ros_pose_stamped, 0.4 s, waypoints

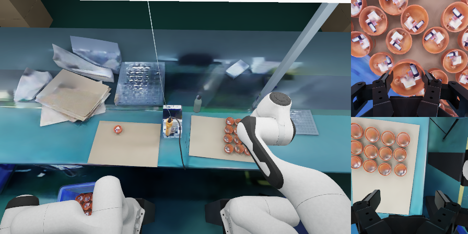R 325 -306 304, -2 2 -100, -100 0 2, 85. L -78 712 -296, -1 2 -100, -64 -77 -1, 47. Camera -13 33 1141, 47 1 -88, 1 -100 0
right_pose: {position: {x: 0.3251, y: -0.3057, z: 0.3036}, orientation: {x: 0.706, y: -0.708, z: -0.014, w: 0.003}}
right_gripper: {position: 0.0849}
left_pose: {position: {x: -0.0779, y: 0.7124, z: -0.2959}, orientation: {x: -0.940, y: 0.342, z: 0.007, w: 0.006}}
left_gripper: {position: 0.0473}

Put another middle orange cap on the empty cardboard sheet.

left_pose: {position: {x: 0.0119, y: 0.7105, z: -0.1258}, orientation: {x: -0.900, y: 0.437, z: 0.002, w: 0.000}}
left_gripper: {position: 0.0072}
